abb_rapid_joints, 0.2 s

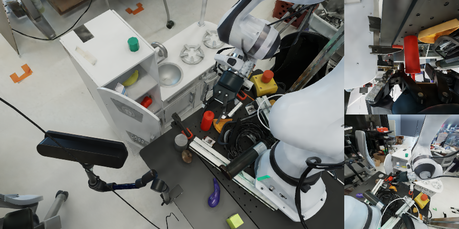R joints -51 25 27 -150 34 119 -163, 257 66 437, -32 82 -48, -93 -36 2, 54. Camera 20 368 1212, 37 -24 -90, -57 -82 -2
MoveAbsJ [-50.5,24.8,26.9,-149.7,34.4,118.9,-163.1], vmax, fine, tool0;
g_MoveTo 54.2;

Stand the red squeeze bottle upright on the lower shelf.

MoveAbsJ [-51.7,27.1,27.7,-148.4,34.0,118.9,-163.8], vmax, fine, tool0;
g_MoveTo 54.8;
